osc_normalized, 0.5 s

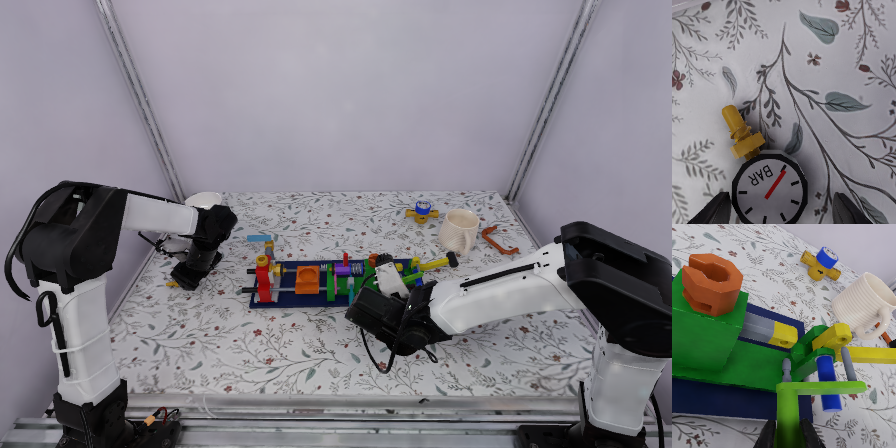R 275 -127 91, 88 -19 -44, 4 -88 47, 12. L 370 396 26, 19 49 -85, 94 -34 2, 60. Camera -173 6 660, 77 2 -64, 1 -100 -2

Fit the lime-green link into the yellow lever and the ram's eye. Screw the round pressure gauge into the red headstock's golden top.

[0.000, 0.002, -0.003, 0.001, 0.002, 0.008, 1.00, 0.000, 0.000, 0.002, 0.002, -0.003, 0.000, -0.34]
